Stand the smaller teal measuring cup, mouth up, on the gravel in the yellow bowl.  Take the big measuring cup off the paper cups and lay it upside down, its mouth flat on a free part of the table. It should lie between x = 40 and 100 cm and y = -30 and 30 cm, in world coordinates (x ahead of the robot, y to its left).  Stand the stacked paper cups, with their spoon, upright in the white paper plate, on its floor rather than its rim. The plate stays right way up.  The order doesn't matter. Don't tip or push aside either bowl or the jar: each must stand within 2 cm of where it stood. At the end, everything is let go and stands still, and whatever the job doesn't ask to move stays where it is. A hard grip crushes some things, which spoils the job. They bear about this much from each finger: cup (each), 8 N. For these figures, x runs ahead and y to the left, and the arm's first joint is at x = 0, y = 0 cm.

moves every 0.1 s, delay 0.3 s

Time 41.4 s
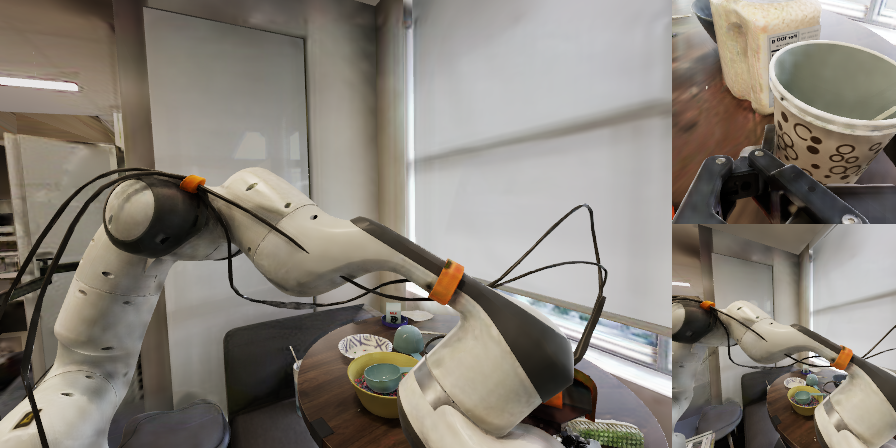C504 R577592362553536576582498443080e447506354

R490467502501499504500
R490458502501499504500
R490452502501500504500
R490450502500500504500
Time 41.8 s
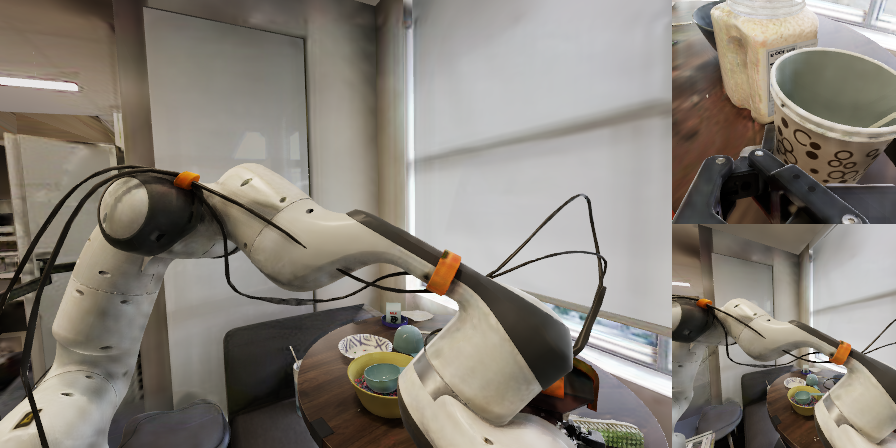C504 R577588361553536577583497444080e446505354

R489463502500500504500
R489478502500499504500
R489491502500499504500
R490499501500499504500
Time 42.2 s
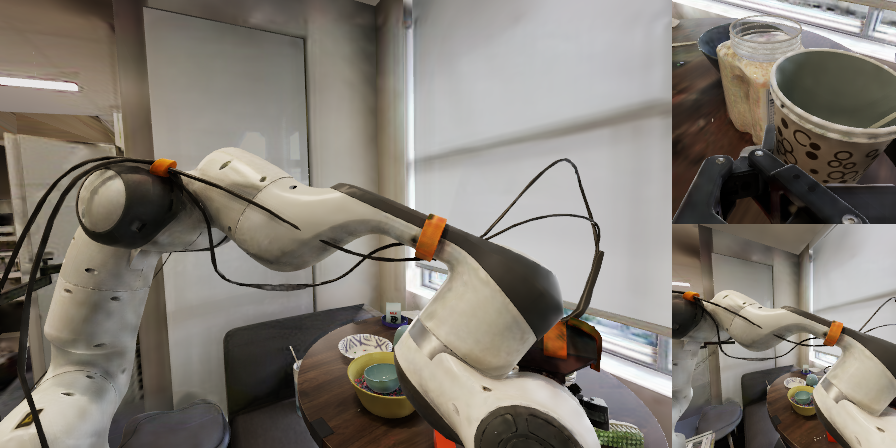C504 R577575362553536577583498444080e441502352

R490501502500500505500
R490501502500500505500
R491499502500500504500
R492497502
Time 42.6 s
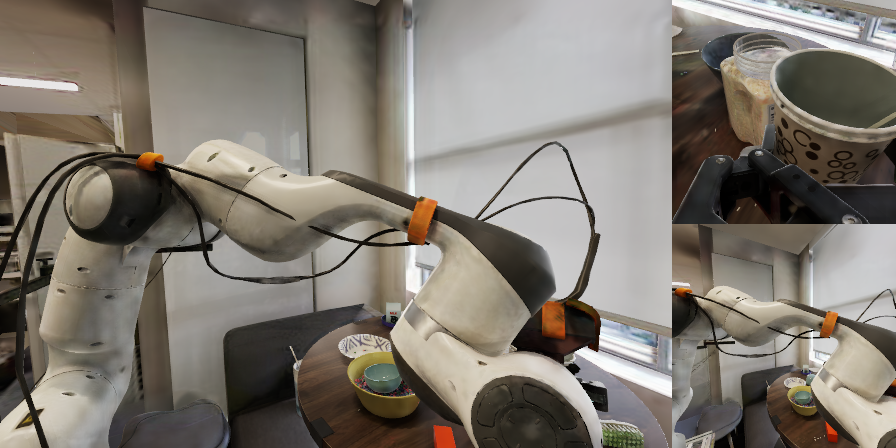C504 R577571362553536577583498444080e439501352

R494496501
R496497501
R497499501
hold
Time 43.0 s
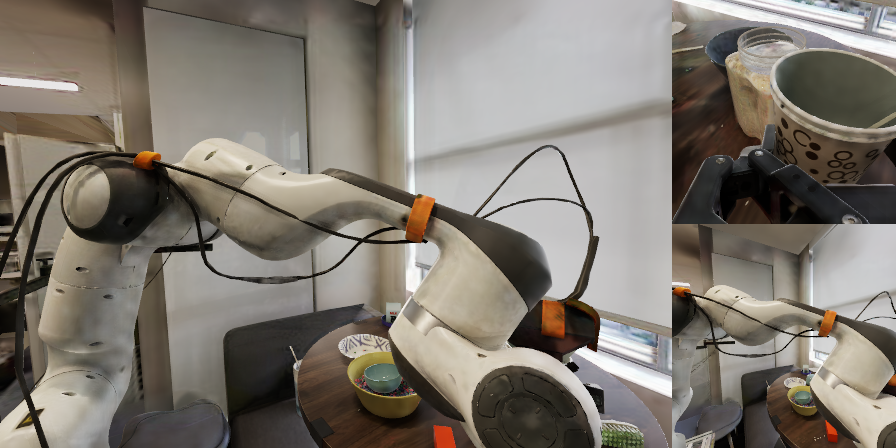C504 R575572362552538577583500444080e438500352

hold
hold
hold
R502500499
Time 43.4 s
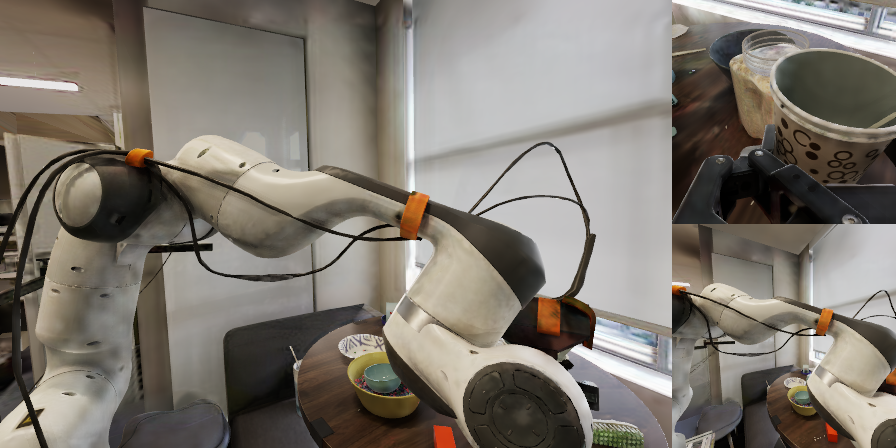C504 R574571362552538577583501444080e437500351

R502500499
R502500499
R502500499
R502500499
R502500499
R502500499
R502500499
R502500499
R502500499
R498499505
R494498510
R486495522500500499500
R478492532
R470490540500500498500
R464489544
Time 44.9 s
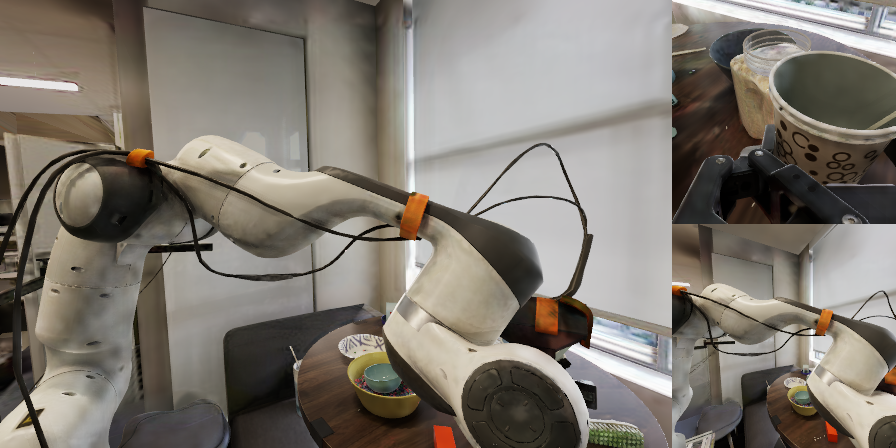C504 R574571363552538577583501444080e436499351

R462489542
R460489540500501498500
R459490539
R459491538
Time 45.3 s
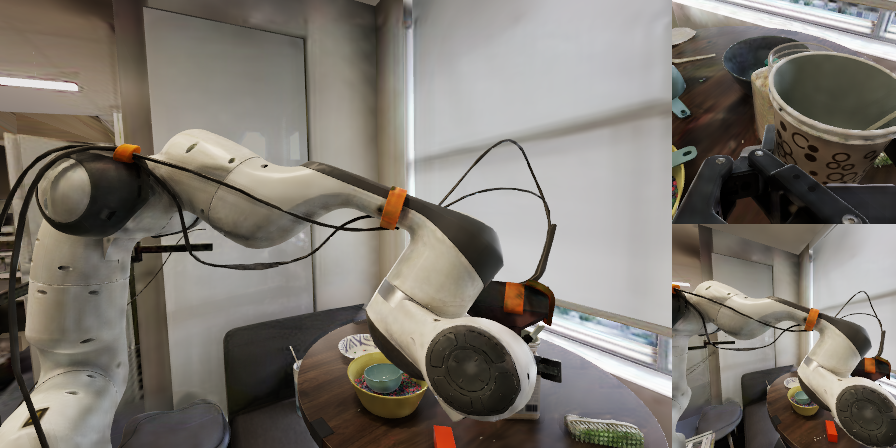C504 R570569374553538576582500443080e429497352

R459491538
R460491538501501498500
R462491536
R462491537
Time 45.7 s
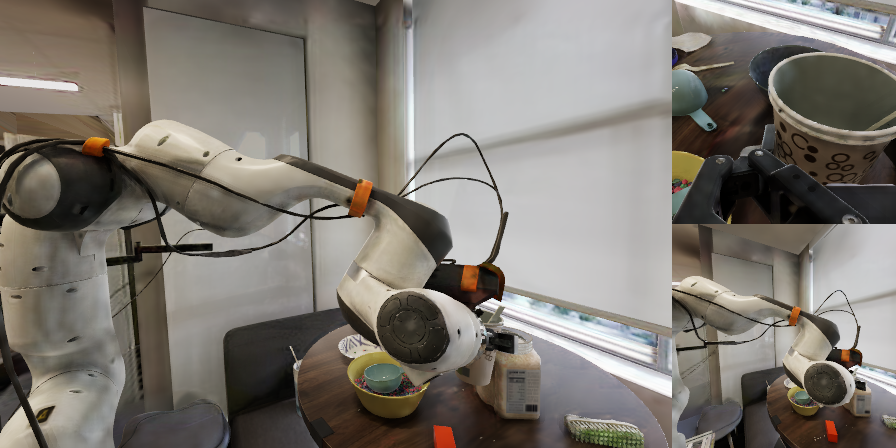C504 R562566386553539575582498443080e419493350

R461491537
R462492536
R462493536502501499500
R462494537
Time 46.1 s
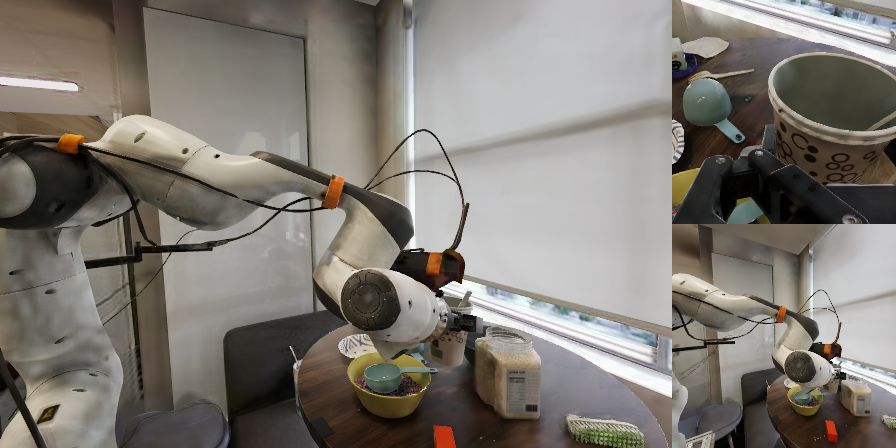C504 R554563398554539575582496443080e411492348

R463495535
R463498536501502499500
R464502536
R465504536
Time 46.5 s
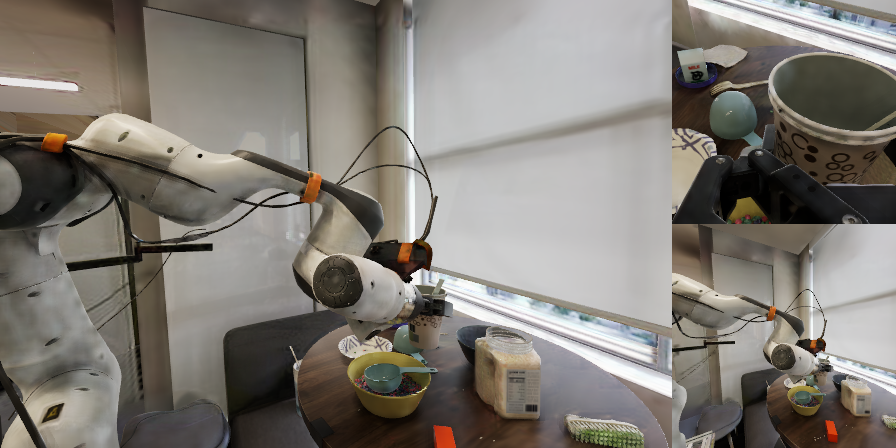C504 R545560409555538574582495442080e404491346

R466509536
R468513536500501499500
R470515534
R472519535
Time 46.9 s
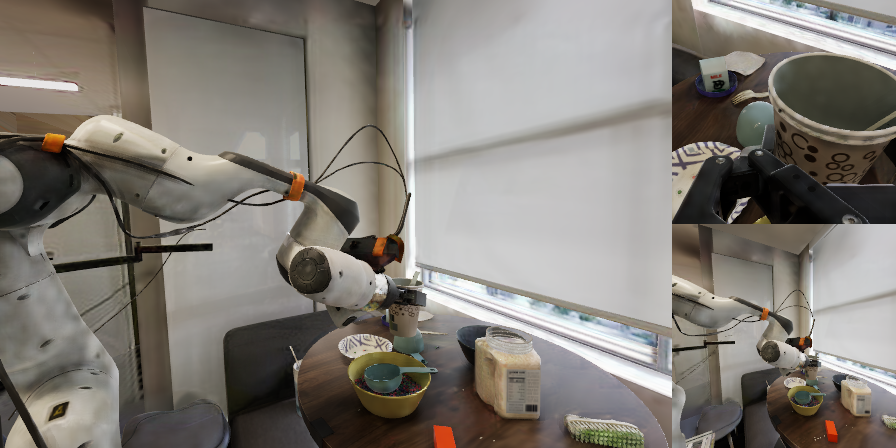C504 R536559421556538574581494441080e400491345

R474522535500501499500
R477524533
R480530533499501499500
R482534533
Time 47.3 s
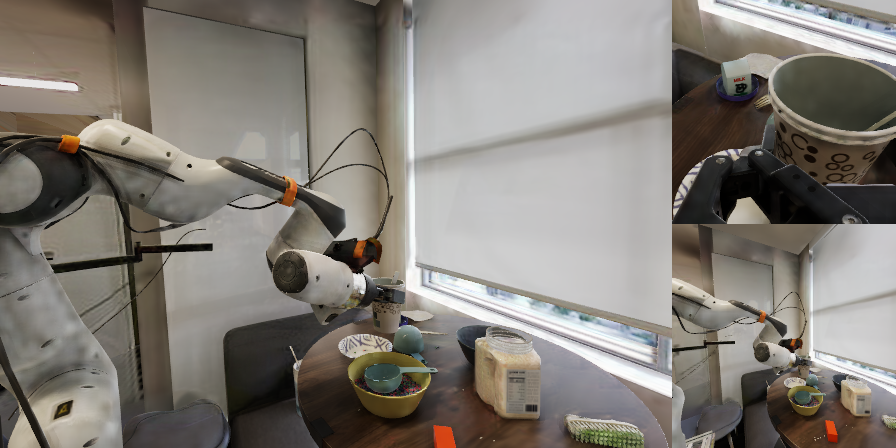C504 R528562433557537573580494441080e399491347

R486535531
R491540526
R496542520498502499500
R502534513
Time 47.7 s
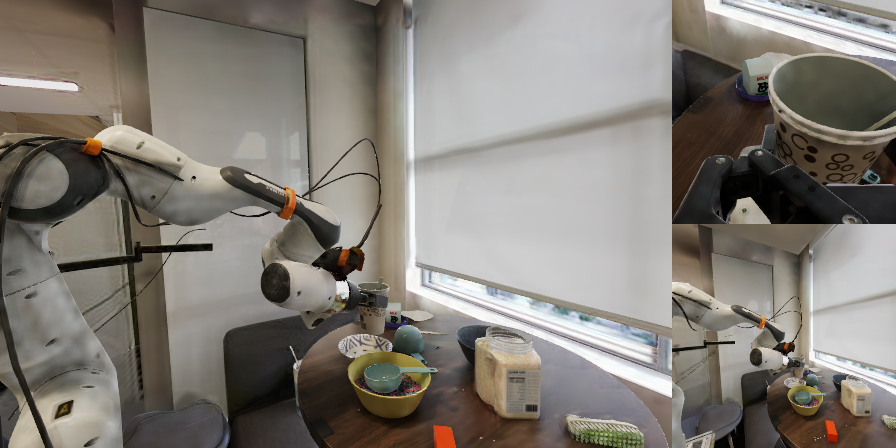C504 R521568443557536573580493441080e400491350

R506531508
R508527504
R507524503
R506519502
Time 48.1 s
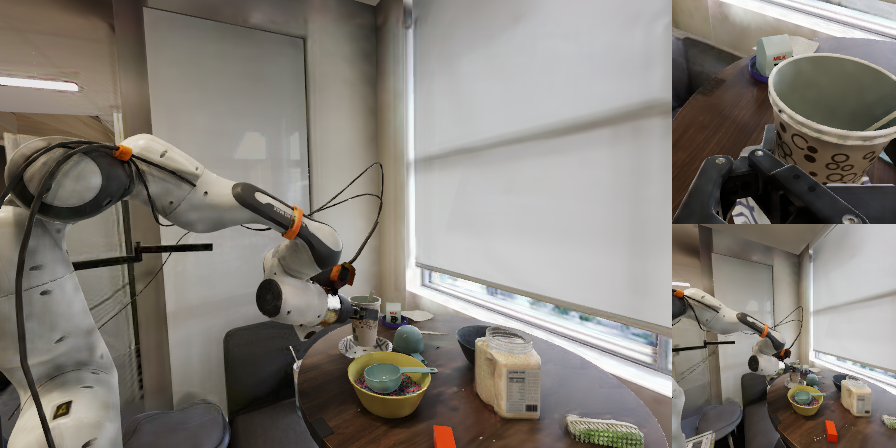C504 R517579449558538572580492441080e404491355

R504518502
R503516501
R502514501
R502514501
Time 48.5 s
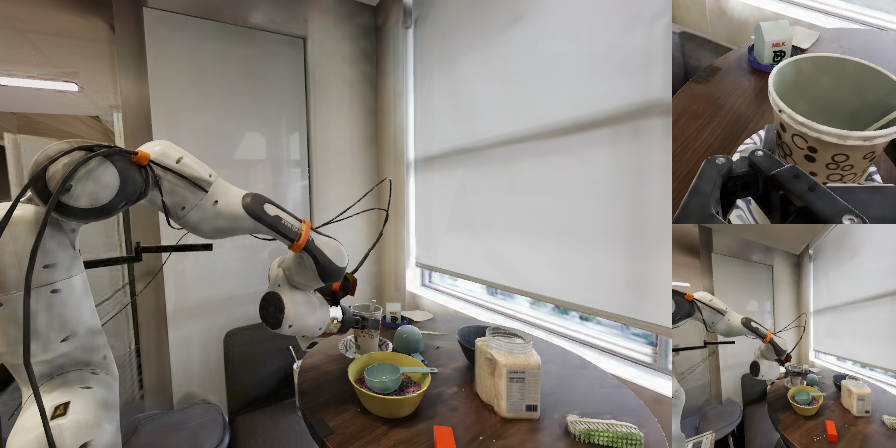C504 R518585450558538572580491440080e408492358

R501514500
R501514500
R501515499
R501512499
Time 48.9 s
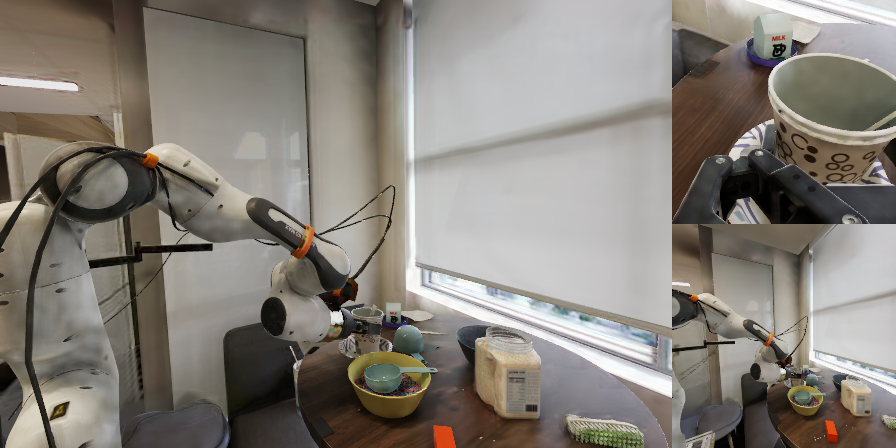C504 R518588450558538572580491440080e410492359

R501510499
R500509499
R500509499
R500508499
